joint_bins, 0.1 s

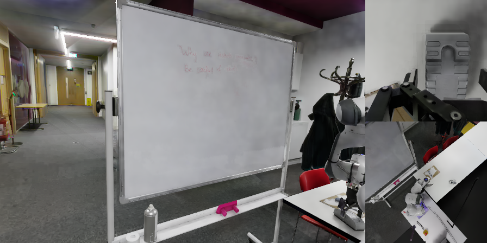R joints -31 25 -25 -135 26 155 -52, 255 -432 40, 0 0 -100, 44 90 0, 88. Camera -144 843 659, 86 -49 -15, -49 -87 4

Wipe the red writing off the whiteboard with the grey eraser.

128 128 128 128 128 128 128 255
